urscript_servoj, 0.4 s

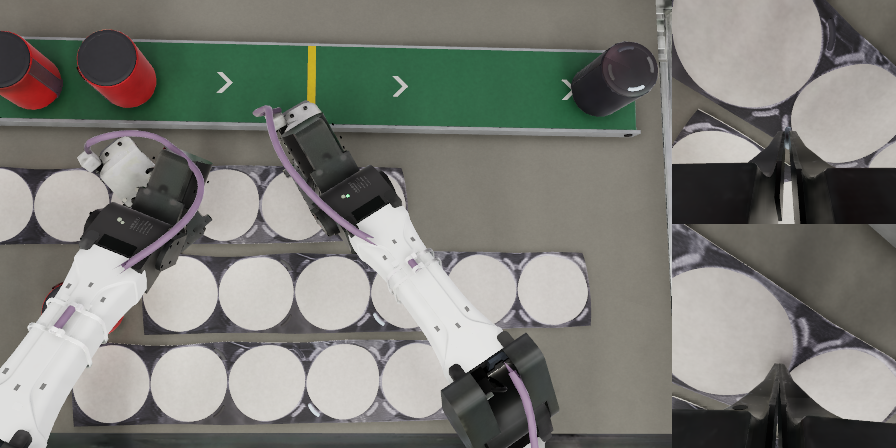R joints 33 136 112 -46 1 2, 430 -27 18, 29 18 -94, 51 -86 -1, 0. L joints -22 113 82 -46 -18 -61, 385 179 43, 30 21 -93, 65 -76 4, 5. Camera 303 -12 878, 10 -3 -99, 1 -100 3
servoj([0.5787, 2.3739, 1.9614, -0.7951, 0.0253, 0.0308]) # right
rq_move(255) # right
servoj([-0.3794, 1.9782, 1.4341, -0.7964, -0.3184, -1.0583]) # left
rq_move(242) # left

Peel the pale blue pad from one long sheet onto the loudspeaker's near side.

servoj([0.5731, 2.3890, 1.9361, -0.7755, 0.0170, 0.0149]) # right
servoj([-0.3290, 1.7847, 1.3721, -0.8037, -0.1927, -0.6604]) # left
rq_move(255) # left
